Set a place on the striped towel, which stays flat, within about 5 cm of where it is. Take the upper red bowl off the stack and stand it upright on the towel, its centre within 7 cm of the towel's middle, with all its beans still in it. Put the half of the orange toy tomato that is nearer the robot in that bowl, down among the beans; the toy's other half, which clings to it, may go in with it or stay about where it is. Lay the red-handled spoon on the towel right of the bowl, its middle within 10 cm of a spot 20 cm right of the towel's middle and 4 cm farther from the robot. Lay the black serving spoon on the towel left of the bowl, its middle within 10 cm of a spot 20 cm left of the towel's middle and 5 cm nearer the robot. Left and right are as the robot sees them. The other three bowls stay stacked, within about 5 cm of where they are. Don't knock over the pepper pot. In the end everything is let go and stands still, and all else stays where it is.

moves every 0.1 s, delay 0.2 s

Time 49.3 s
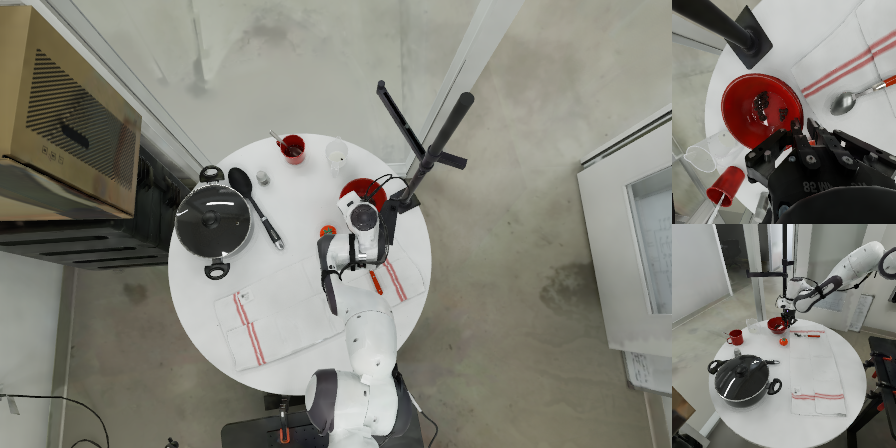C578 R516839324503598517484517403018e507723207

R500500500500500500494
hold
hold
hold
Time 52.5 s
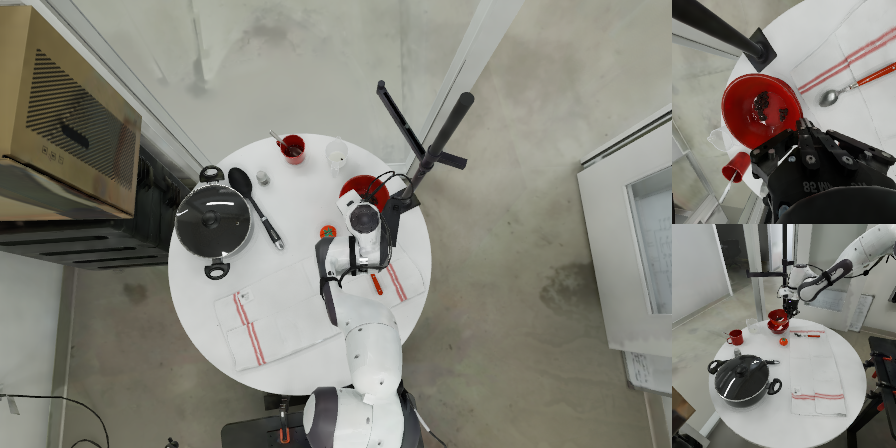C578 R516821321504598519484519403002e508708201

R499498501
R500499502
R501500503
R501500503
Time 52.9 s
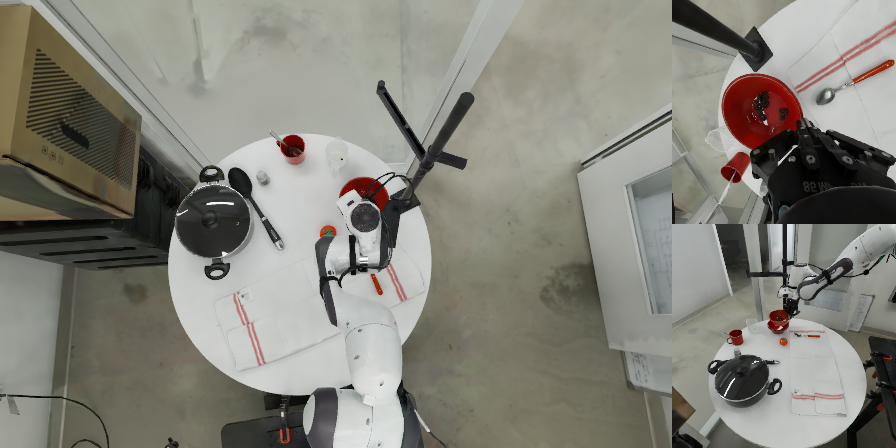C578 R515821320503599517482517403002e508708201

R501501503
R500502502
R500502502
R500503502
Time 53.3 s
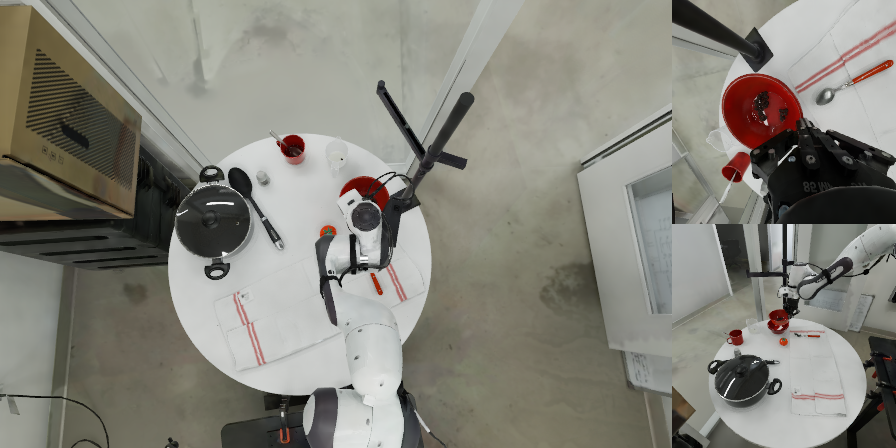C578 R515820320503599517482517403002e508708201

R500503502
R500503502
R500502502
R500502502
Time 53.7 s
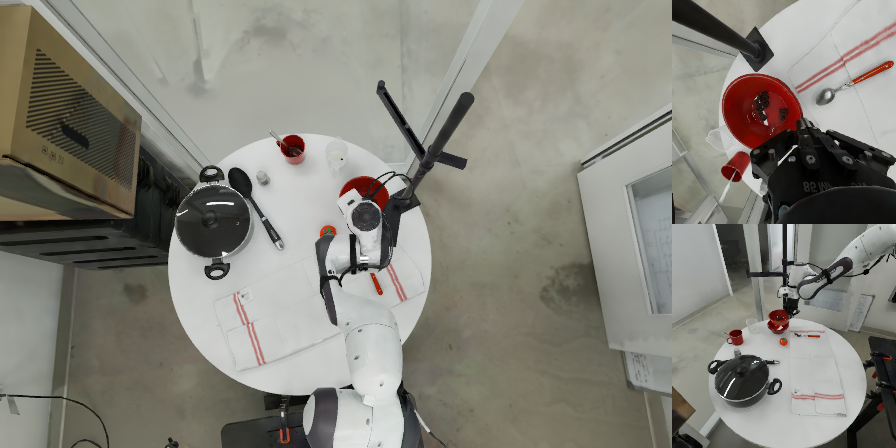C578 R515820320502599517483517403002e508708201

R500501502
R499501501
hold
hold
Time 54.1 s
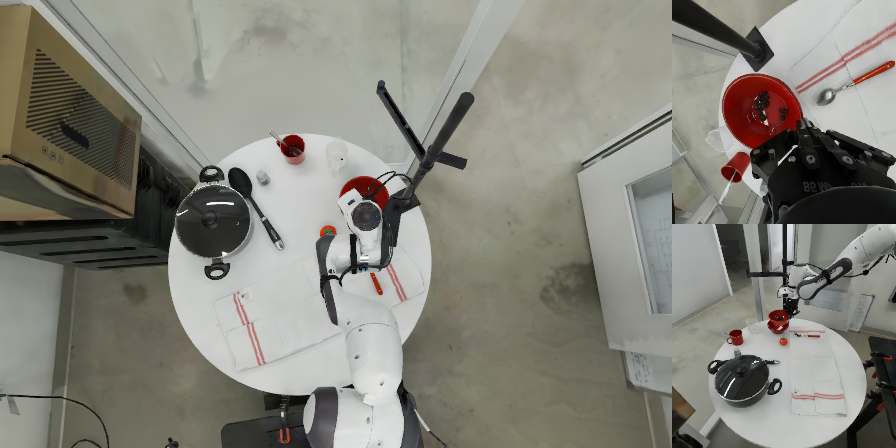C578 R516820320502599517483517403002e508708201

hold
hold
hold
hold
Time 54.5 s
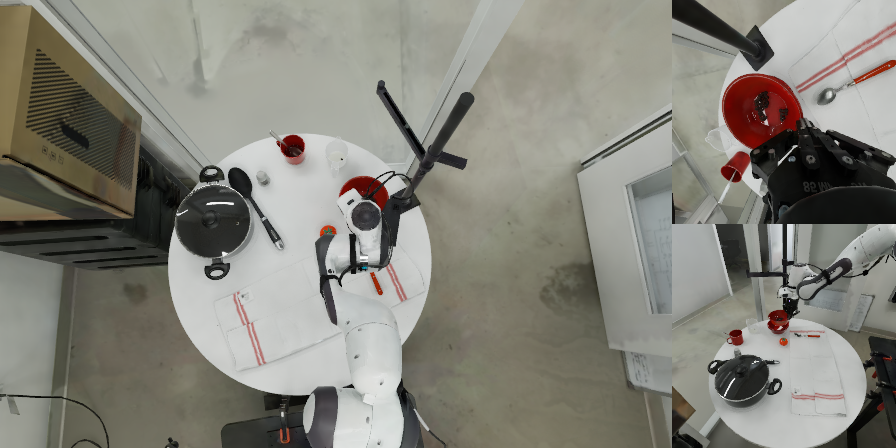C578 R515821320502599517483517403002e508708201

R494500486
R488500473
R481501460
R477498451
R477494444
R484491451
R486491449502502498498
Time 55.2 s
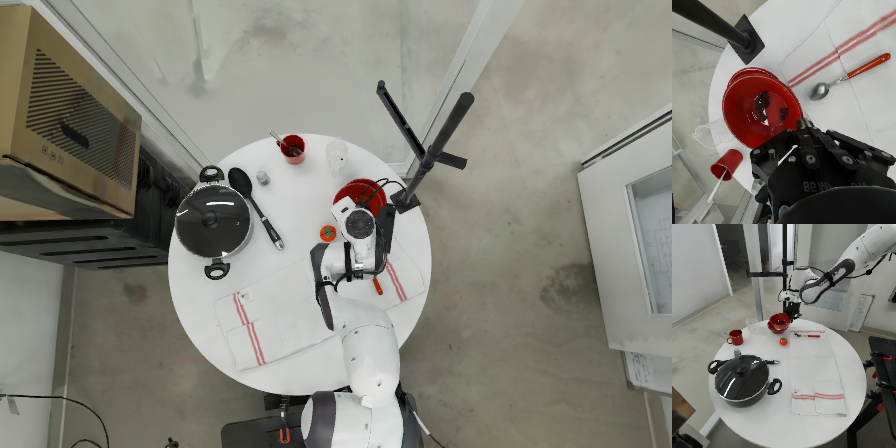C578 R510823314501599516485516402002e507704200

R486492447502502498498
R484494442502502498498
R488494450502502498498
R488495449502501498498
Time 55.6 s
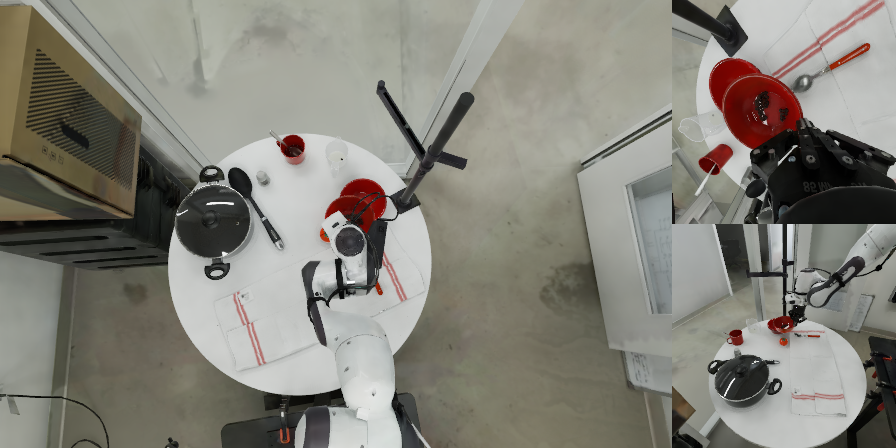C578 R504823305501599516484516402002e505697196

R488495448502501497498
R486497445502501497498
R489496453502501497498
R487497452502501497498
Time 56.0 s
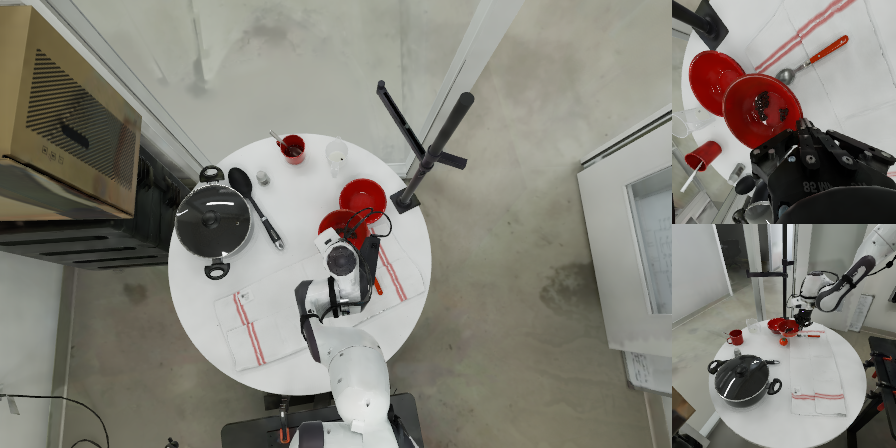C578 R498825292500599515484515402002e503690191

R485497451503501497498
R483499448503501498498
R486498455503501498498
R486498454502501498498
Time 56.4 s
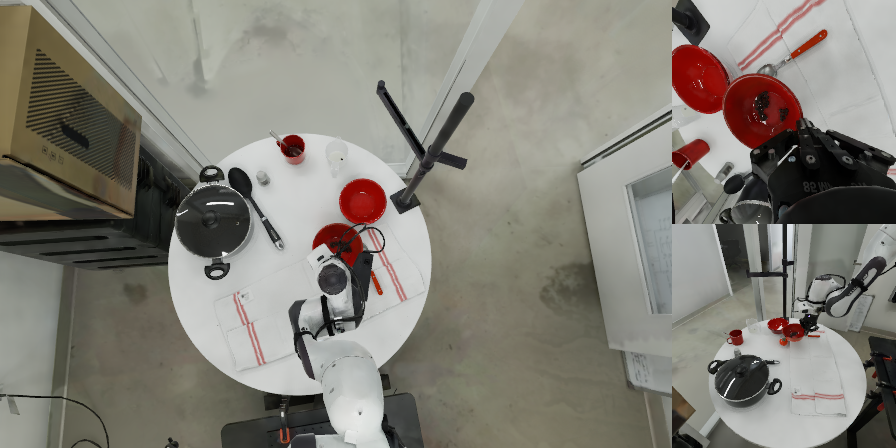C578 R494826281501599515484515402002e501686187

R485498453503502498498
R482500449503501498498
R485498456503501499498
R484498454
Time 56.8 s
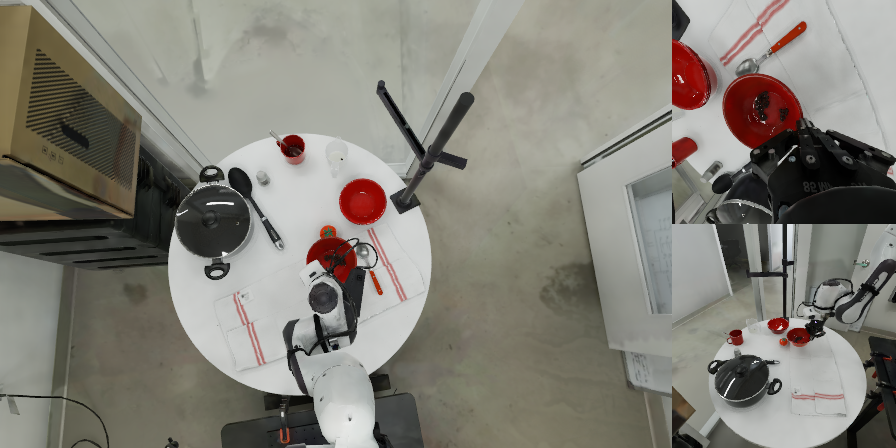C578 R489829271502599515484515402002e497682184

R483498453503501499498
R482499451503501499498
R484497457
R485500462
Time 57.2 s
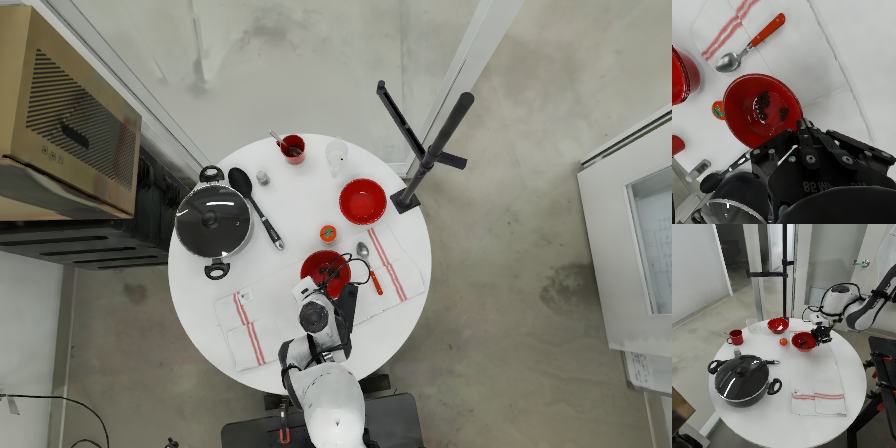C578 R485831262502599515484515402002e494680182

R488502468
R490505472
R491505476
R492506482
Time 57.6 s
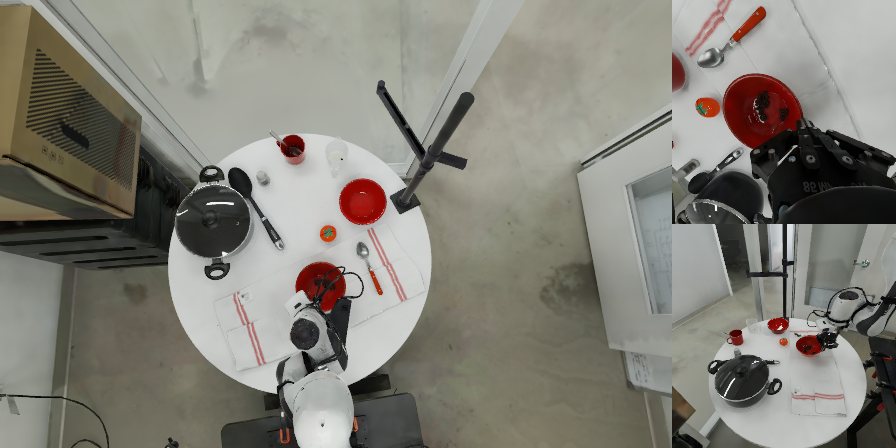C578 R480834252504599515485516402002e489679182

R493508487
R495509490
R495511491501501503498
R495511492
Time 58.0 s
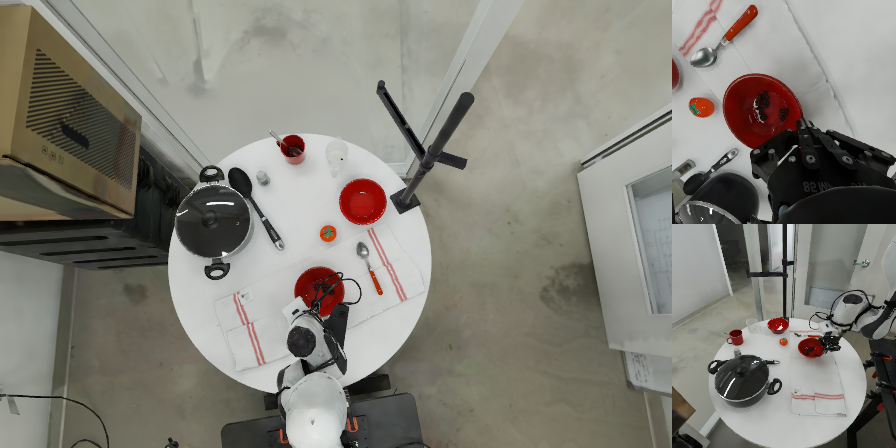C578 R480836249505599516485517403002e485679182

R495511493
R495509495
R495507496
R494504497
